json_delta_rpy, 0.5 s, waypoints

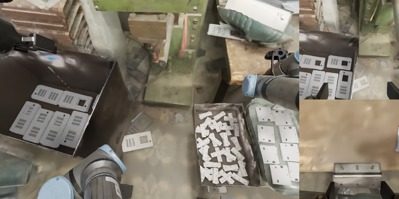R 601 -417 5, 26 3 -96, 8 -100 -1, 71. L 371 372 425, 48 3 -88, 4 -100 -1, 87. Camera 81 -16 771, 43 15 -89, 15 -98 -9

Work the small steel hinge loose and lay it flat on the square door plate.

{"right": {"position": {"x": -4.0, "y": -0.6, "z": 0.0}, "rotation": {"roll": -2.0, "pitch": 19.7, "yaw": -0.4}, "grip": 0.35}}
